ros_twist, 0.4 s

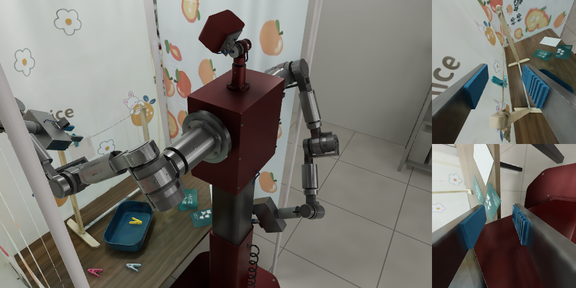R -2 -112 76, 81 3 -59, -59 -2 -81, 36. L 541 228 493, 17 -79 -59, -90 12 -41, 46. Camera -437 756 1142, 46 -68 -58, -83 -56 0

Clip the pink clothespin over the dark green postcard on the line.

right_twist: {linear: {x: 0.120, y: -0.001, z: -0.083}, angular: {x: 0.00, y: 0.00, z: 0.00}}
right_gripper: {position: 0.036}
left_twist: {linear: {x: 0.000, y: 0.000, z: 0.000}, angular: {x: 0.00, y: 0.00, z: 0.00}}
left_gripper: {position: 0.046}
